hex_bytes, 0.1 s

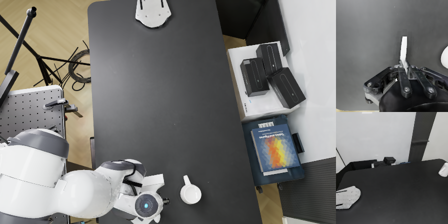R -55 1213 -49, 2 100 -1, 99 -2 17, 11. Camera 1247, 0 96 28, 100 0 0

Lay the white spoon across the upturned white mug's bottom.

80D8356EF80C8097FEFFF
